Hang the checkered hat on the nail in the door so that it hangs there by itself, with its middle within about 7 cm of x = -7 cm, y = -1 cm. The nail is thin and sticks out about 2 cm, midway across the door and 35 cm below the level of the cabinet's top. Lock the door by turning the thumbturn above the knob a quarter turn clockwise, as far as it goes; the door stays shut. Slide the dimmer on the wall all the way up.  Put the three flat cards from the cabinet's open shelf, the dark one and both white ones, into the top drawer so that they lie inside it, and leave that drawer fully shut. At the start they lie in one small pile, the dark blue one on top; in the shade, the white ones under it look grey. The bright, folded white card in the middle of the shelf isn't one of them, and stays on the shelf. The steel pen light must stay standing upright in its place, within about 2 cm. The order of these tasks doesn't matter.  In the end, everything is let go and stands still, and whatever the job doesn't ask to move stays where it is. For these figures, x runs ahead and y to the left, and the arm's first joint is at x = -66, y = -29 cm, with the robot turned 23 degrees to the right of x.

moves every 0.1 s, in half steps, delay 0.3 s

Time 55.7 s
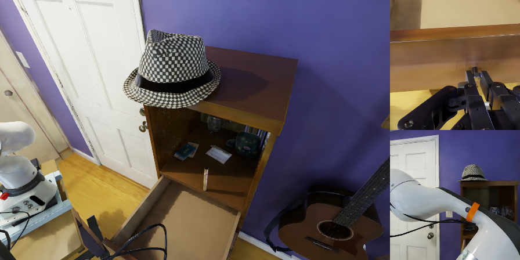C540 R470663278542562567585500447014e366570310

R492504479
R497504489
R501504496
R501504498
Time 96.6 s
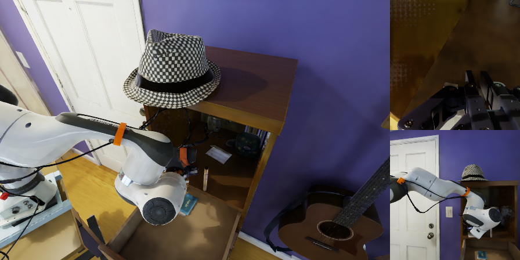C540 R489642372510554584599500488014e373559330

R497510503
R499510502
R498508501
R498508501
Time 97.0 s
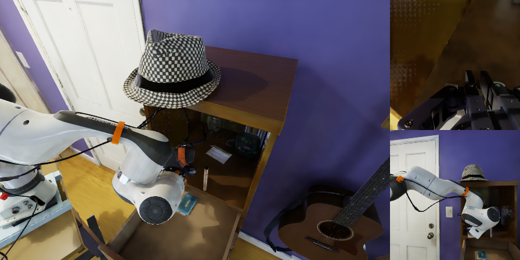C540 R489642373510554584599500488014e373558331

R500498500
R501486502
R502480501
R502474501
R501456496503502503500
R500438492507506508500
R491436478514518525500
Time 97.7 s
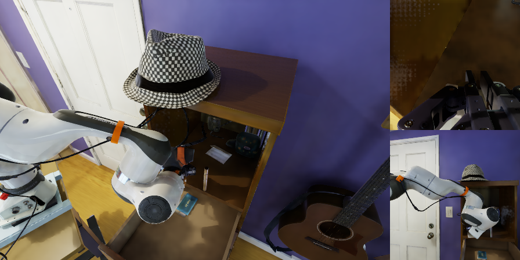C540 R488642372510554583599500488014e372557331

R485438465523530541500
R480450454526540553500
R477460451530544558500
R477464452530544560500
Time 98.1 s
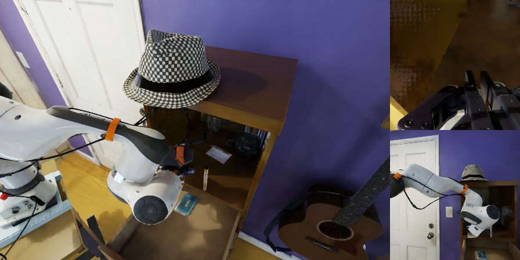C540 R487637368513552584597511478014e369555330

R477464457532544559500
R480462460533544561500
R480462460533544561500
R478462463533542561500
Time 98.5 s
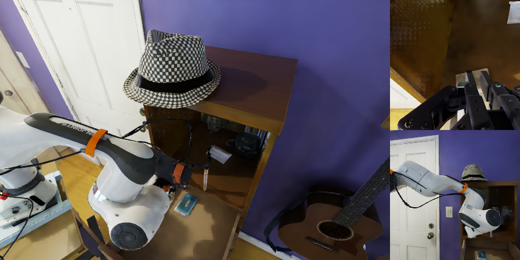C540 R483636358520545587582540460014e365553329

R478462463533542561500
R480464466535540561500
R482468468535540561500
R484474475537538560506
